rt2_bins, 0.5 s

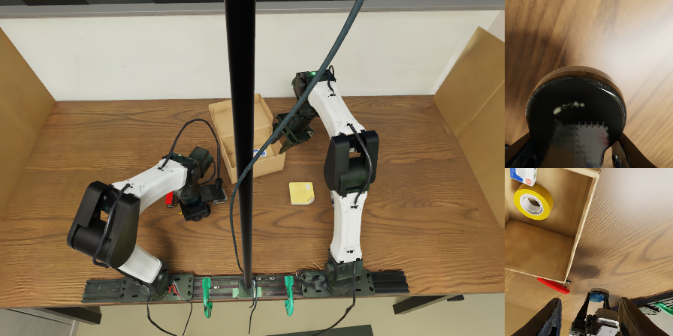R 373 -100 178, -14 47 -87, -83 -53 -16, 36. L 212 156 61, -1 0 -100, -94 -35 1, 45. Camera -190 -2 907, 55 -2 -83, -2 -100 1

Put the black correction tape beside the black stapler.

0 140 141 118 143 151 104 153 141 163 152 128 129 178 145
